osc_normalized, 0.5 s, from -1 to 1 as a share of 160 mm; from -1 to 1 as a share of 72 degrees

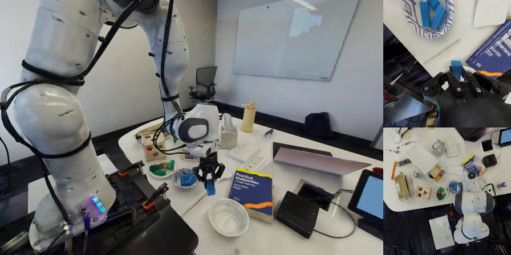R 380 -184 123, -10 -14 -99, 84 -55 -1, 30. Camera 0 -485 631, 62 65 -44, 72 -70 -2

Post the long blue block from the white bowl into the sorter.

[0.035, 0.657, 0.262, 0.109, -0.018, 0.409, 1.00]
